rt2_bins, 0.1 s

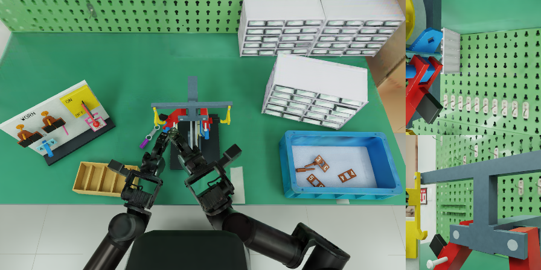R 459 76 316, 81 58 0, -1 0 -100, 0. L 498 116 201, 95 -30 0, 0 -1 100, 15. Camera 138 -19 990, 43 1 -90, 2 -100 0

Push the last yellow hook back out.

0 128 128 128 128 128 128 255 128 120 125 128 128 128 232
